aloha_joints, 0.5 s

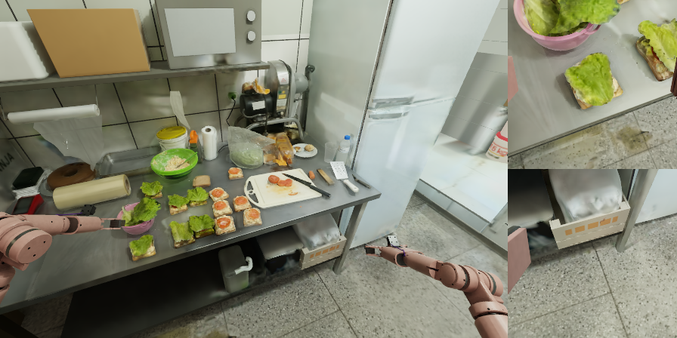R joints -103 83 115 -97 31 45 -16, 570 -463 84, 73 -1 -68, 1 -100 2, 81. L joints -88 -84 95 -136 2 91 -23, 537 474 261, 67 0 -74, 0 -100 0, 81. Torso joints 298. Base. Camera 54 -1 818, 81 1 -58, 0 -100 -1
[-1.540, -1.470, 1.651, -2.375, 0.030, 1.597, -0.404, 1.00, -1.789, 1.446, 2.015, -1.701, 0.534, 0.780, -0.272, 1.00, 0.298, 0.000, 0.000, 0.000]

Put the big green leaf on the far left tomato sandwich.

[-1.540, -1.470, 1.651, -2.374, 0.031, 1.597, -0.403, 1.00, -1.789, 1.446, 2.015, -1.701, 0.534, 0.780, -0.272, 1.00, 0.298, 0.024, -0.005, -0.050]
